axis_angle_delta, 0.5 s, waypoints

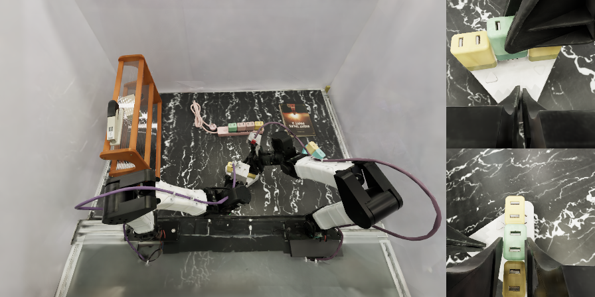R 242 -55 89, 18 89 -41, 93 -29 -23, 26. L 178 -36 63, 79 -37 -48, -41 -91 2, 0. Camera -121 9 845, 51 2 -86, 0 -100 -3

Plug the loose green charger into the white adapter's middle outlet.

right position: -0.6 0.0 -1.2; rotation: 0.29 -0.59 0.75 1.3; gripper: 0.0
left position: -0.2 0.4 -0.4; rotation: 0.95 0.30 -0.09 2.2; gripper: 0.1
